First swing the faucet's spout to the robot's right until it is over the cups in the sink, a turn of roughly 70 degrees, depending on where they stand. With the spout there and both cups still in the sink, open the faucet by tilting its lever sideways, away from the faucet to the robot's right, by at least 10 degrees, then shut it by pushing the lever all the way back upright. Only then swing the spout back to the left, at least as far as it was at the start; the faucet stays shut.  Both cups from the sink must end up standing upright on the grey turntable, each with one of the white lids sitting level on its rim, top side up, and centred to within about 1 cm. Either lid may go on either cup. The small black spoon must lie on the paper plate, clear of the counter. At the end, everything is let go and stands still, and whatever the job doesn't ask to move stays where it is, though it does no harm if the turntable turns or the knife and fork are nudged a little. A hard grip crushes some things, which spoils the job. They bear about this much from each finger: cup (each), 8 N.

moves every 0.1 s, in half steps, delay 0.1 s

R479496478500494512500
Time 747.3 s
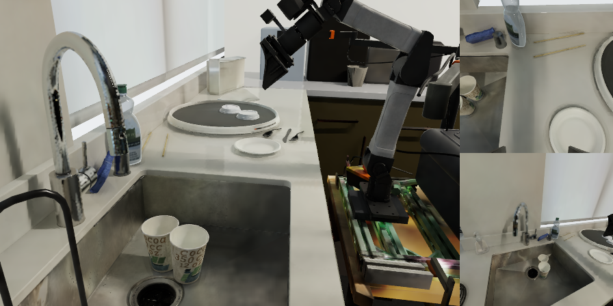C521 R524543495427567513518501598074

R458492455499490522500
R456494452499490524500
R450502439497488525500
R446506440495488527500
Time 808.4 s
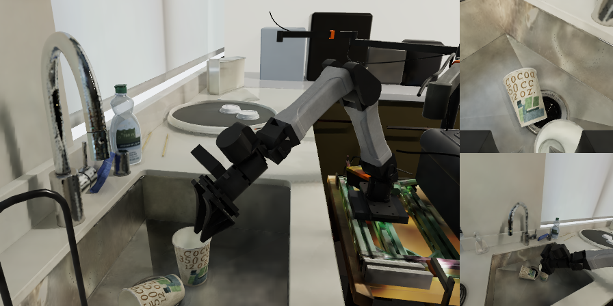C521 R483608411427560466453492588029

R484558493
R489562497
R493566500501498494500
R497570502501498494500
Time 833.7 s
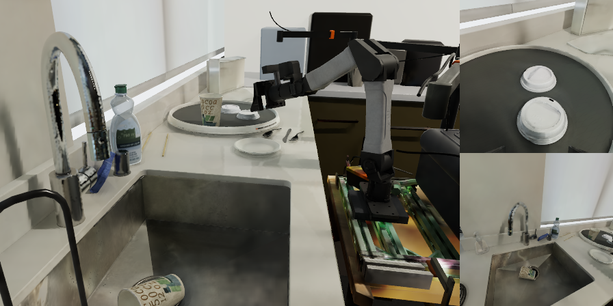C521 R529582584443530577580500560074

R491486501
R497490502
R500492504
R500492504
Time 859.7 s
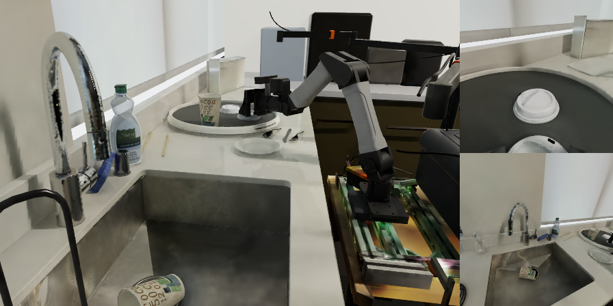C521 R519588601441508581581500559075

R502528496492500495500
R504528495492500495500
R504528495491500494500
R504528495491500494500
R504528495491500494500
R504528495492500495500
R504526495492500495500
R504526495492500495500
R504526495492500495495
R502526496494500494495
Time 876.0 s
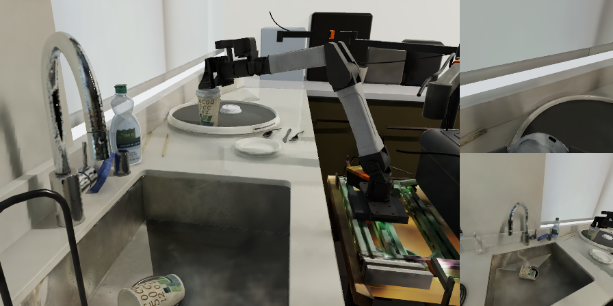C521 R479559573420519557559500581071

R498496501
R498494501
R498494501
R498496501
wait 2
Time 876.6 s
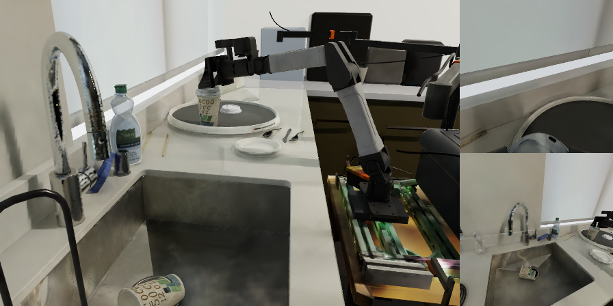C521 R479558573420519557559500581071

hold
hold
R498502501500500500514
R498502501500500500505
R498502501500500500505
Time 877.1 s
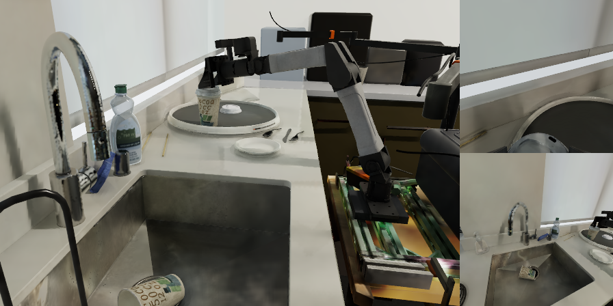C521 R479558573420519557559500581072

hold
hold
hold
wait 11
R500502500500500500460
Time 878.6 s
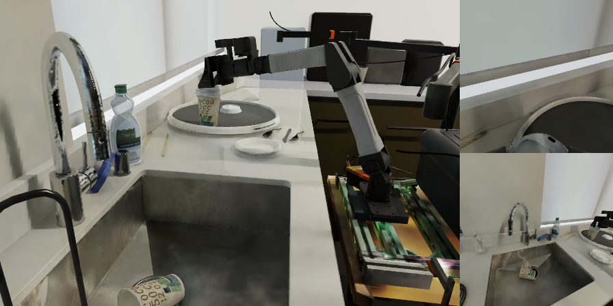C521 R479558573420519557559500581073

R500502500500500500460
R500502500500500500460
R500502500500500500460
R500502500500500500460
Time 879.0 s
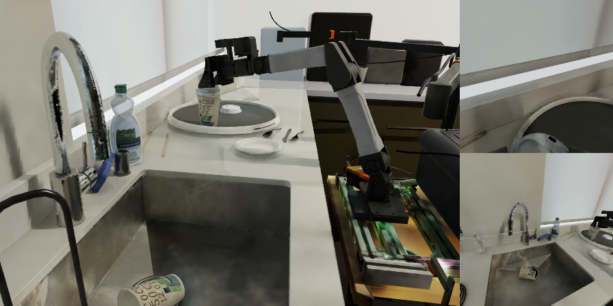C521 R479558573420519557559500581070

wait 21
R500504500
hold
R500504500
R500504500
hold
hold
hold
R500502500500500500514
R500502500500500500505
R500502500500500500505
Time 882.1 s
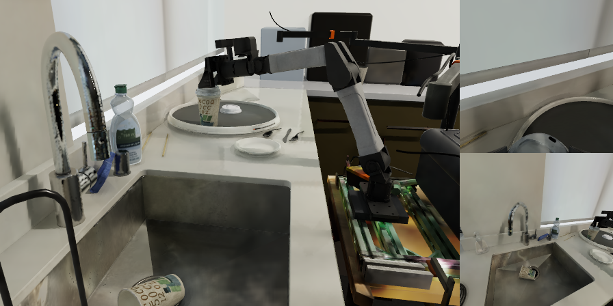C521 R479558573420519557559500581072

hold
hold
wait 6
R500500500500500500494
R501500502500500500494
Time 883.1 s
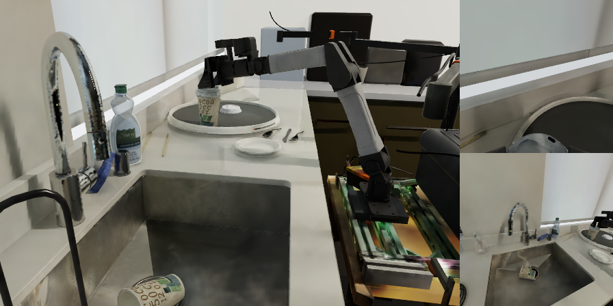C521 R479558573420518558559500581073

R500500500500500500495
hold
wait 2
R500500500500500500514
hold
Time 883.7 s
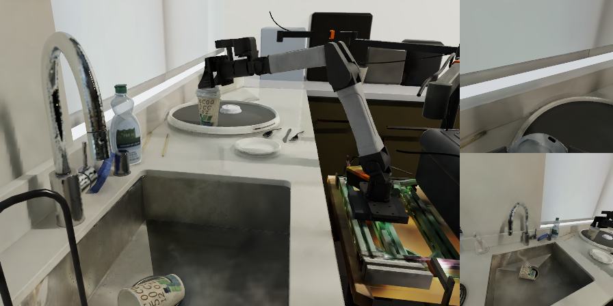C521 R479558573420518558559500581072

hold
hold
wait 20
R500500500500500500491
R500500500500500500491
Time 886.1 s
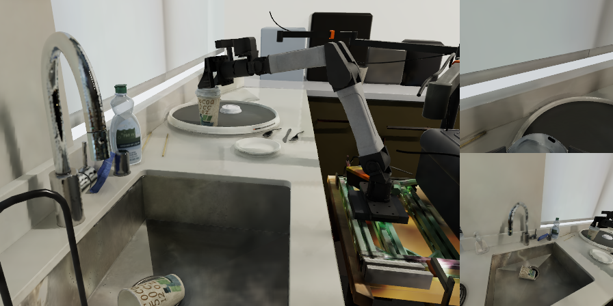C521 R479558573420518558559500581072

R500500500500500500493
R501500502500500500494
R500500500500500500494
R500500500500500500494
R500500500500500500514
hold
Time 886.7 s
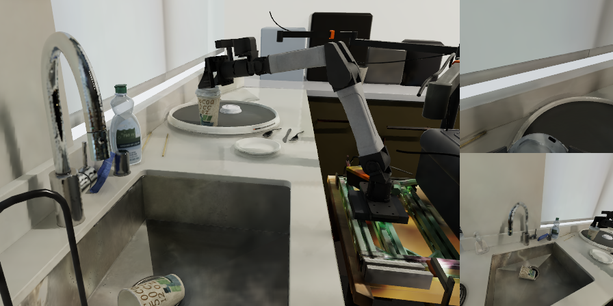C521 R479558573420518558559500581071

hold
hold
hold
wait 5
R500500500500500500477
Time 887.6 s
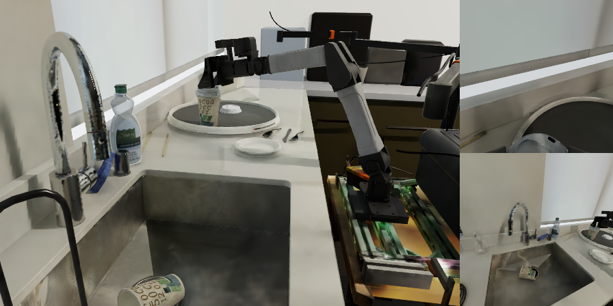C521 R479558573420518558559500581073

R500500500500500500477
R500500500500500500481
R500500500500500500481
R500500500500500500481
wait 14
R500500500500500500514
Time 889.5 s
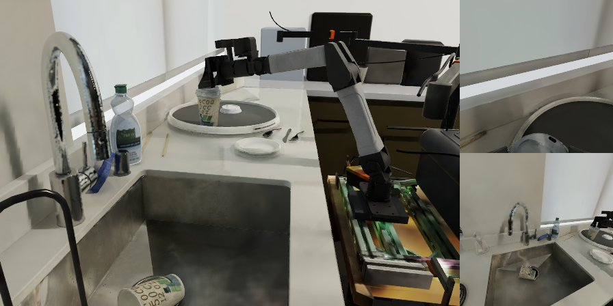C521 R479558573420518558559500581070

R500500500500500500505
R500500500500500500505
hold
hold
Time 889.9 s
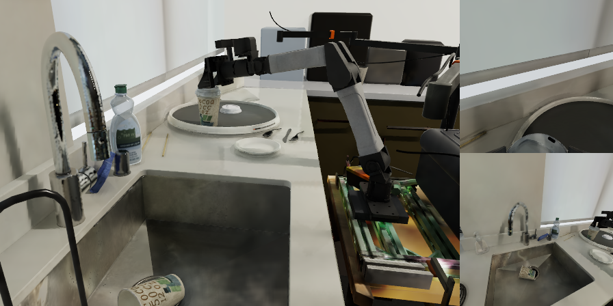C521 R479558573420518558559500581073

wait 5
R500500500500500500477
R500500500500500500477
R500500500500500500481
R500500500500500500481
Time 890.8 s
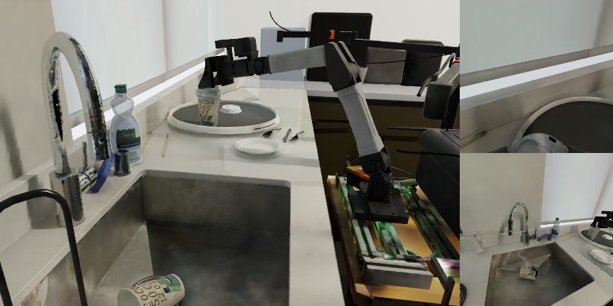C521 R479558573420518558559500581070

R500500500500500500481
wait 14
R501500502500500500514
R500500500500500500506
R500500500500500500505
hold
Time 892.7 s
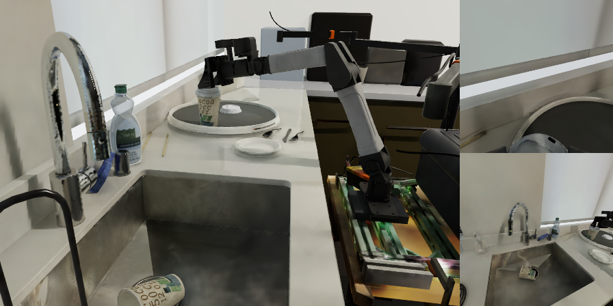C521 R479558573420518558559500581073

hold
hold
hold
hold
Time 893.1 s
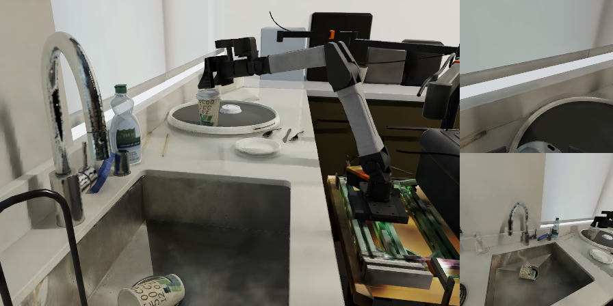C521 R479558573420518558559500581073

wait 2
R505484497495500496500
R512470493492500491500
R533462477489500486500
R552460463487500482500
R568482450485500479500
R575484446485500479500
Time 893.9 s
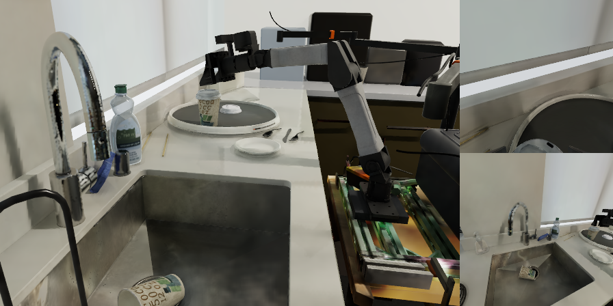C521 R482556571422527556559500581073

R573478447489500486500
R564482455490500487500
R547490466491500489500
R540496470492500491500
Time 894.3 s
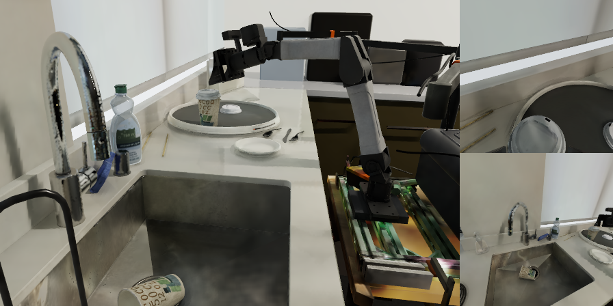C521 R489553565423532555559500581073

R539498471492500491500
R540494470493500493500
R539482471494500494500
R537476472
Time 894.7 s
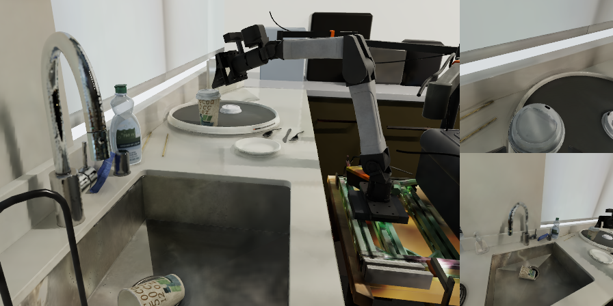C521 R492556563425537554559500581073

R537476472495500496500
R537480472495500496500
R532482475495500496500
R528486480
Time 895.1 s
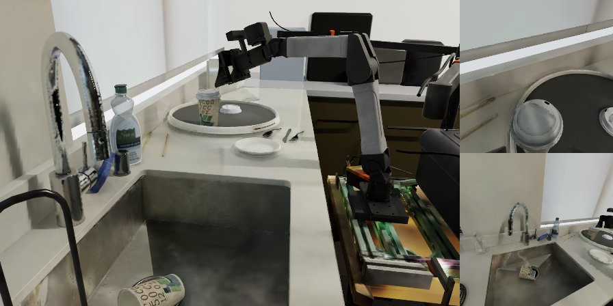C521 R494555562425537554559500581073

R524486482
R523486483
R523484483
R521482485
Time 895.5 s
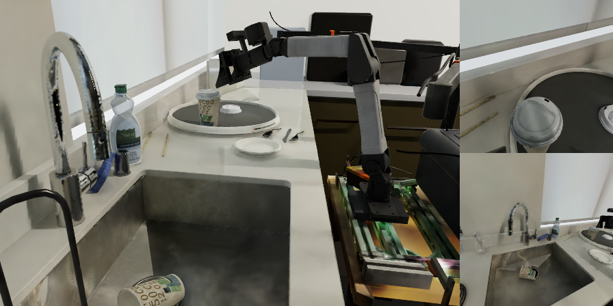C521 R495555561425539554559500581073

R518482487
R511486491
R505496497
R500504500
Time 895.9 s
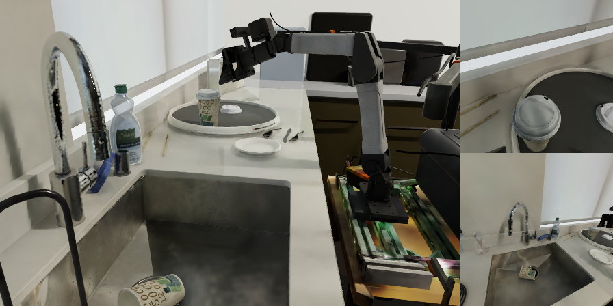C521 R498552559425539554559500581073

R498508501
R497504502
R497504502
R497504502
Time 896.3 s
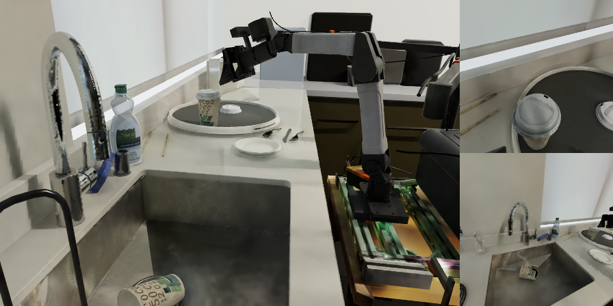C521 R498552559425539554559501581073

R497504502
R497502502
R497502502
R497502502
R497502502
R497502502
R497502502
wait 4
R511512503494514499460
R524520504489530497460
R534528502483542496460
R543536497480550494480
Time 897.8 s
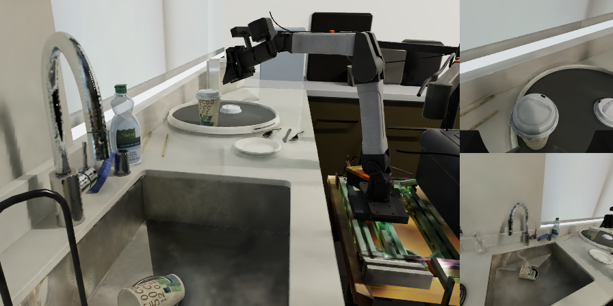C521 R499553560430540559565504576017

R551540494479554492500
R557542493478556490500
R561540495478558490500
R562538494478558490500
